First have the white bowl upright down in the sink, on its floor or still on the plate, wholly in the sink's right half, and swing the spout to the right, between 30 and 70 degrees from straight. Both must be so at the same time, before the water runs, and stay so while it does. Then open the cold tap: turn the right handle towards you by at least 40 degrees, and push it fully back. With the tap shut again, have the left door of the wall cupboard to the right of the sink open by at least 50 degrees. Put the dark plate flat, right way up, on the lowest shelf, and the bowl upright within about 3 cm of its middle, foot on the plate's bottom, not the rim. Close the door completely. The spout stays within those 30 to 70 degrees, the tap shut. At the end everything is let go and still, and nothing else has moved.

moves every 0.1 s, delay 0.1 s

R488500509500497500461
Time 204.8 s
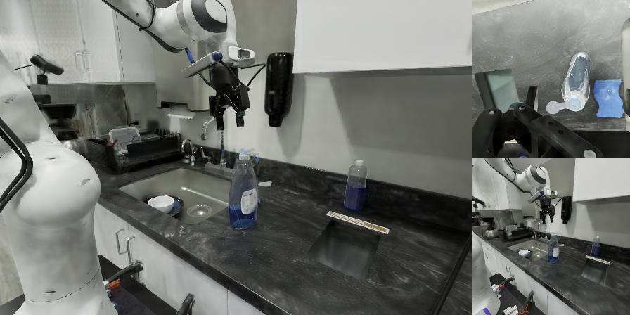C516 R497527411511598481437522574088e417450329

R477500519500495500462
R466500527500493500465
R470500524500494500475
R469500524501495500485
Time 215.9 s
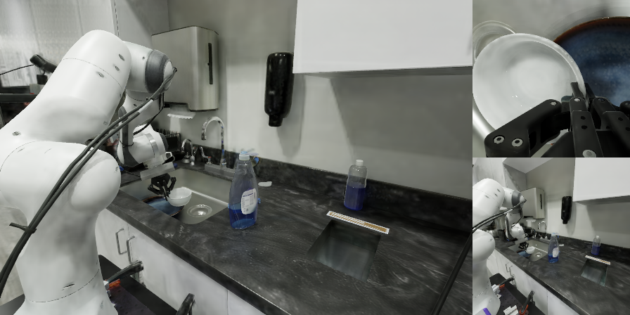C516 R424620496522597507407523470007e434484402

R538492487499491501493
R544492487499490501493
R535492488499491501493
R537492488500491501493
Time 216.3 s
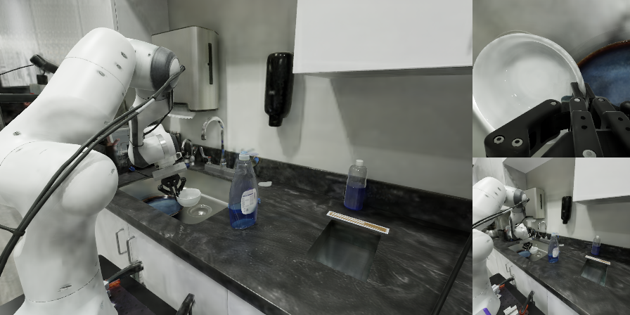C516 R433620495521597508409523466007e439483400

R538492488500491500493
R543492488500490500493
R534492488499492500493
R536492489499491501493
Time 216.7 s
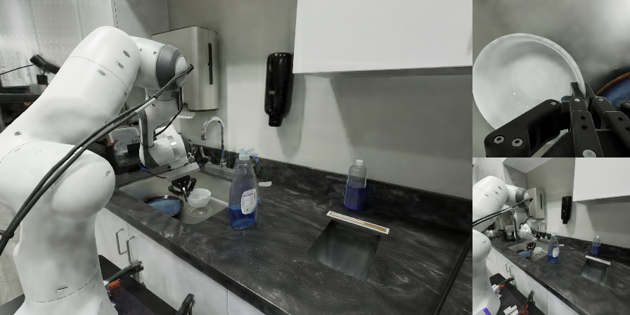C516 R447621494520598509411522460007e445483398

R537493489499491501493
R542493489500490501493
R532494490500492501493
R533496490500492501493
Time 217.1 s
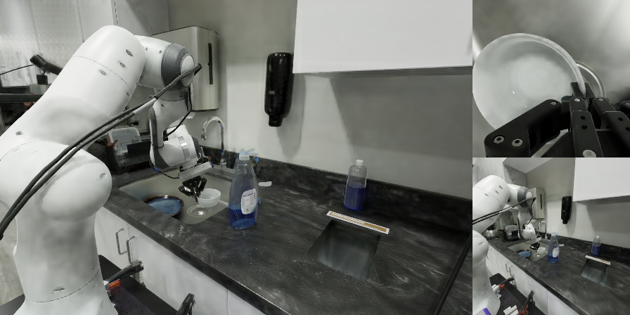C516 R457620493520598509413522455007e449483396

R533498491500491501493
R532500492500491502493
R525508493500493502493
R515515494500494502493
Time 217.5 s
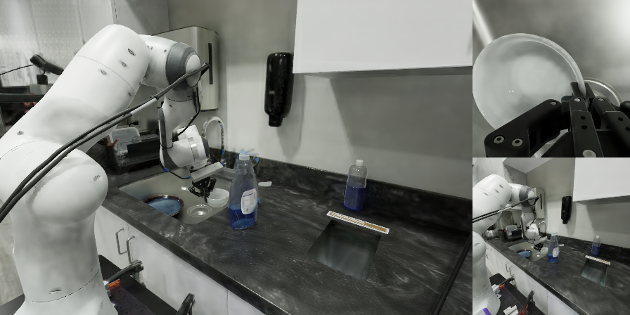C516 R468620492519598510416522451007e454483394

R506519497500495502493
R500515499500496501493
R500513501500496501493
R501510503501497500493
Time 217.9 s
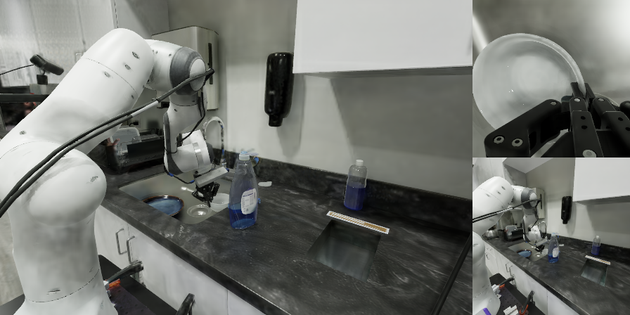C516 R471625489518598510417520449007e456486395

R502509505501497500493
R502508505
R502508505
R502509505
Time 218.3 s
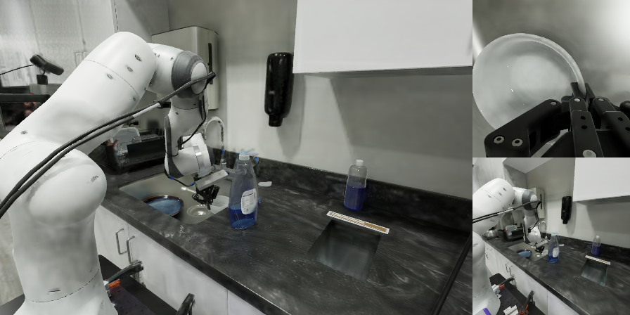C516 R471628489517598510417520448007e457487396

R502508505
R502506505
R502503505
R502501505
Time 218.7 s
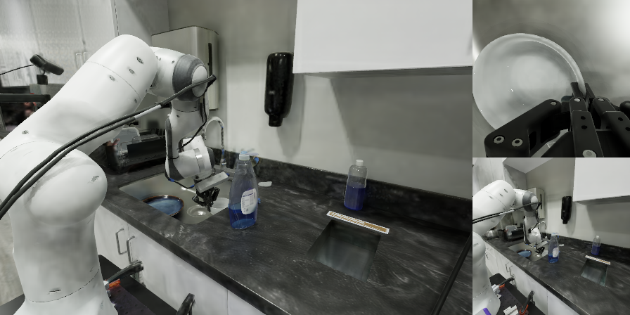C516 R472630489517598510417520447007e457489397

R502499504
R501499504
R501499503
hold
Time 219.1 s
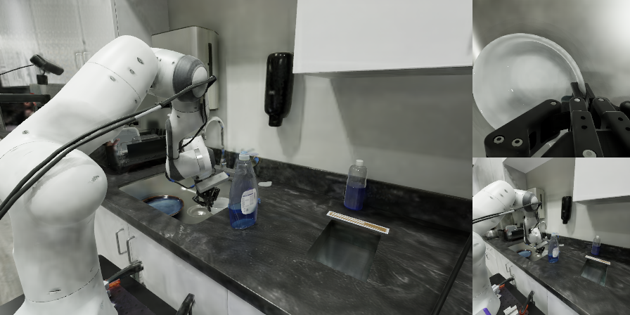C516 R472630490517598511418520447007e457489397

hold
hold
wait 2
R500500500500499500540
R500500500500499500540
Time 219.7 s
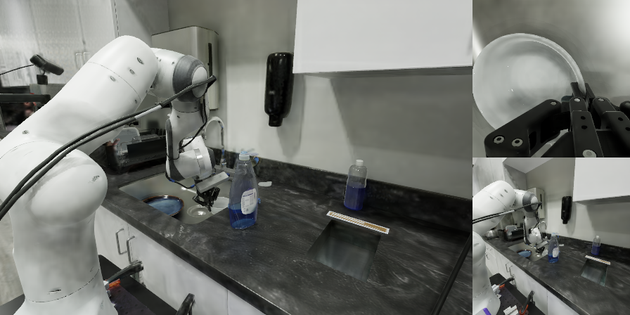C516 R472630490517598511418521447008e457489397

R500500500500500500540
R500501498499500500537
R500502497499500500528
R499502497499500500519
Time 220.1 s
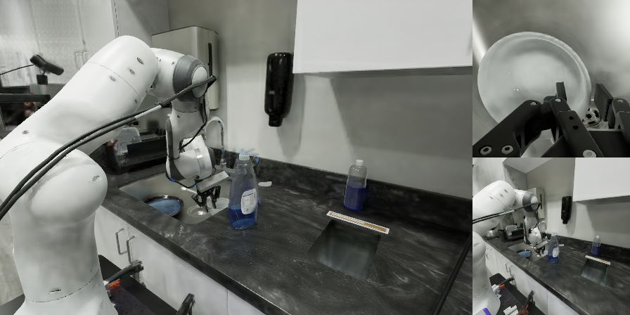C516 R472630491517598512418521446041e457489397

R499502497499500500510
R499502497
R499502497
R500501498
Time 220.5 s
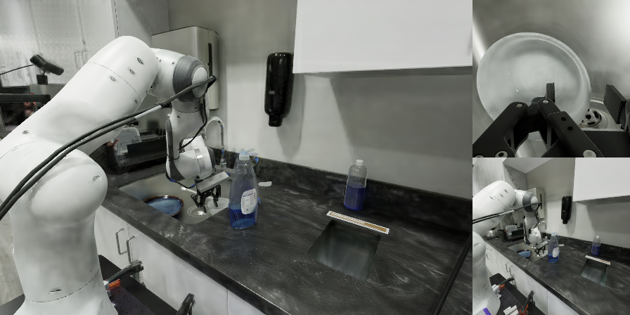C516 R472630491517598511418521446056e457489397

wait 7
R497484497
R494469496
R491454495501502501500
R488444493502503501500
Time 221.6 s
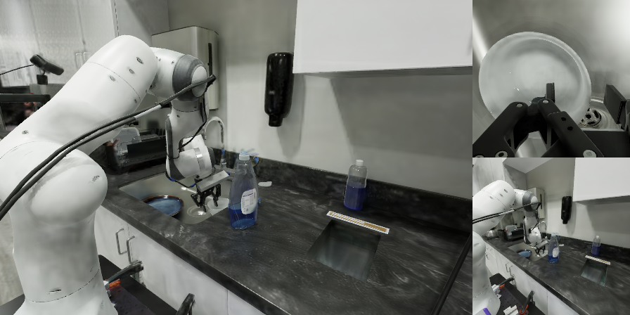C516 R472629491518598511419521446056e457489397

R487441493505509503500
R486442493508514504500
R486444495511519505500
R485446497513522505500
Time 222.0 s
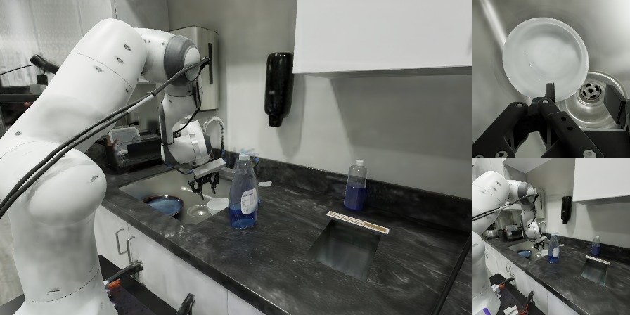C516 R469613493518597515415523453056e453479391

R483447500515524506500
R483448502516525506500
R482448503517526506500
R482448503517526506500
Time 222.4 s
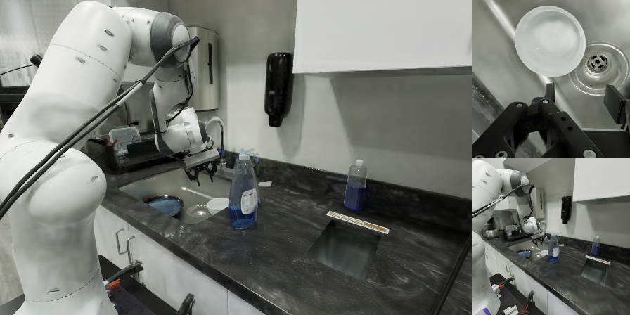C516 R466598496518595524406524475056e448471385

R483448503517526506500
R485448503517525506500
R486448504517525507500
R486448504517525507500
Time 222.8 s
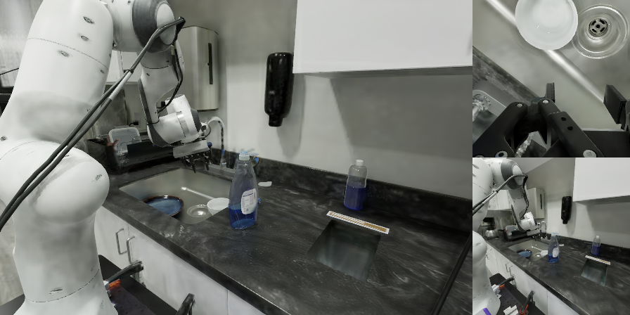C516 R462584500521591535402522501056e442465379

R486449504517526507500
R486449504517526506500
R486450504517525506500
R487451504517524505500
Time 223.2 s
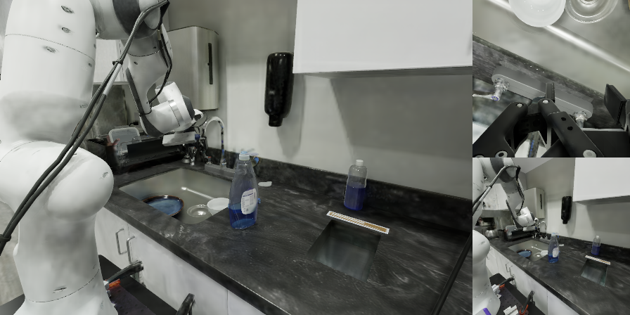C516 R458570503525587543405514528056e436460374

R492456505515522505500
R496461507513520504500
R504470510510516503500
R509476516508513502500
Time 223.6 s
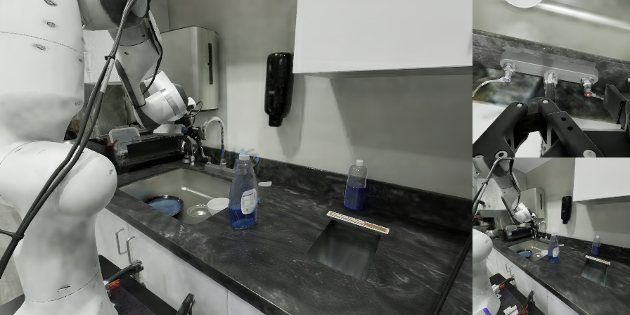C516 R455557506531581549412505547056e432458370

R516485522505509502500
R520492526504507501500
R522498531502505501500
R523503534501503502500
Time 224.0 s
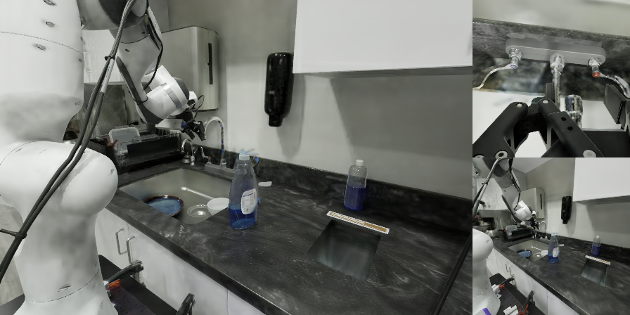C516 R459551511534579551416502554056e432458371

R526504522500498500500
R529504508499492499500
R532502496498487497500
R531499491498483496500
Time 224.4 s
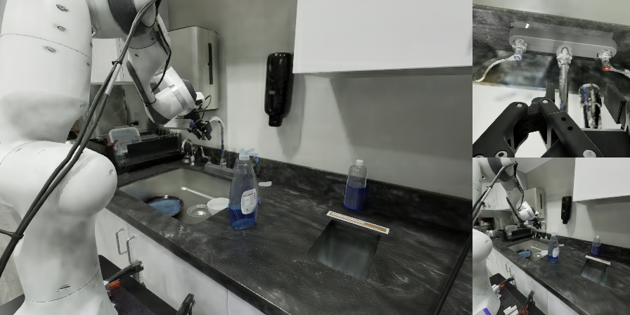C516 R466552515534579551415504552056e435460374

R529499489497479495500
R530499487497477494500
R531498488497476493500
R532497488497475493500
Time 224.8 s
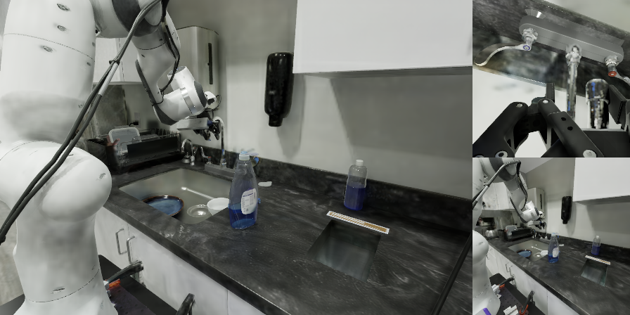C516 R475552513528579554406511533056e439460373

R523497491499482495500
R521497494500483495500
R518498498500484495500
R517498499500485495500
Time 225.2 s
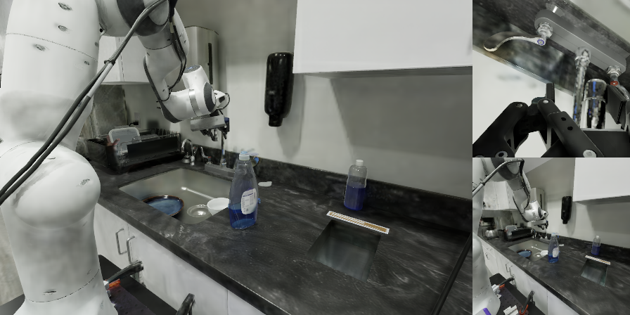C516 R482551511522580556403518513056e444460371

R515499500501489497500
R514499502501491498500
R513498503502491498500
R514498504502491498500
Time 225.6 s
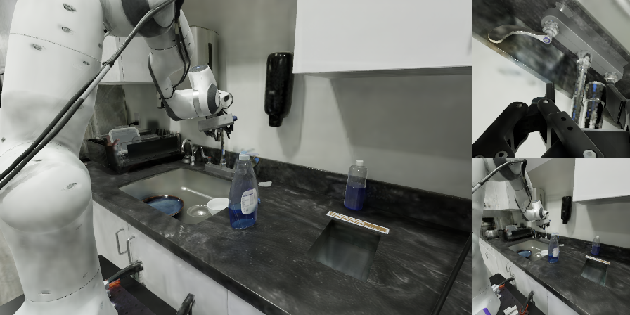C516 R486551510519580557402522501056e447461370

R515498505502492498500
R516497506502492498500
R516497507502492498500
R514497507502494499500
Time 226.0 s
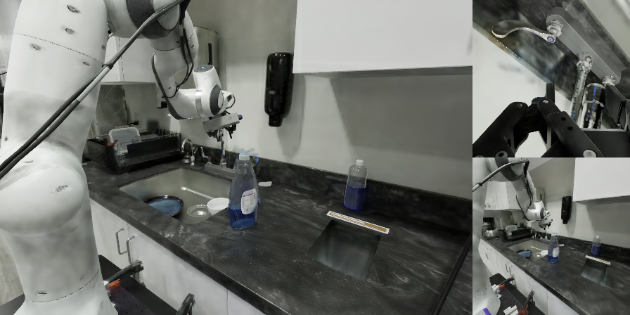C516 R488551510517580558404525493056e449461369

R511497506502497501500
R508497506
R506497506
R505497506
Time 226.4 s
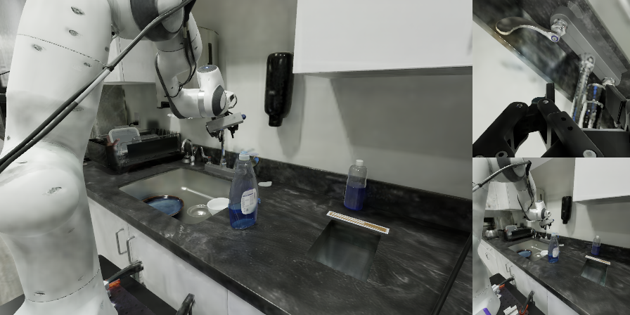C516 R490551510515580558404526489056e451462369

R505497506
R505497505
R504497505
R503497503
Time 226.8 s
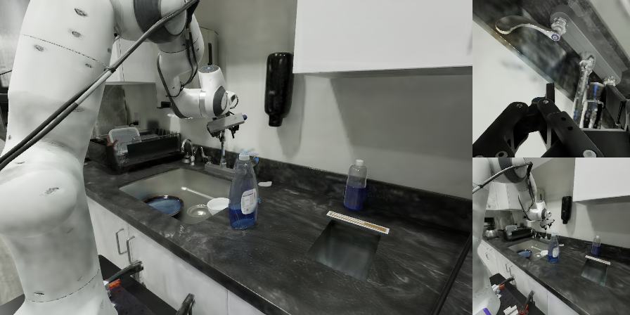C516 R491551511514580559404525489056e452462369

R501497502
R500498501
hold
hold
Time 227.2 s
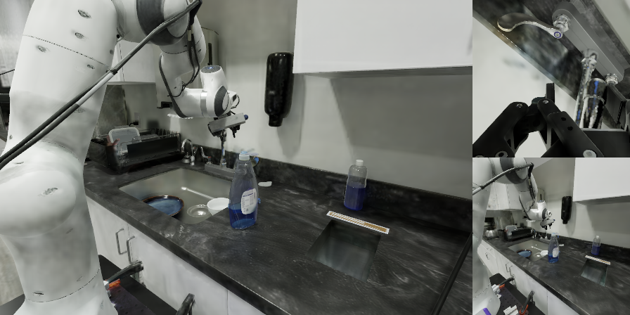C516 R491551512514579560404525489056e453463369

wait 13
R498502484
R497503469500501499500
R497503465
R509510474498499496500
R521517488496497493500
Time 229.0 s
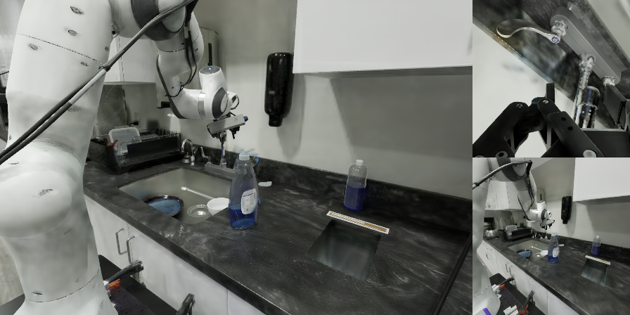C516 R491551508514579560404525490056e452462367

R521516497497497494500
R527521507497496494500
R530524516497495494500
R527521519498495495500
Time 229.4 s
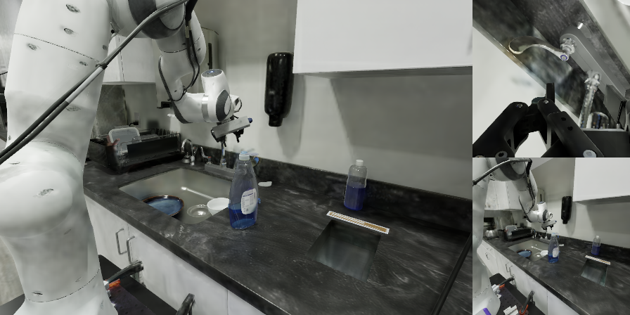C516 R497556504518580557406531486056e453462367

R531525523497495494500
R534528525497494493500
R530524523497495494500
R532525525497495494500
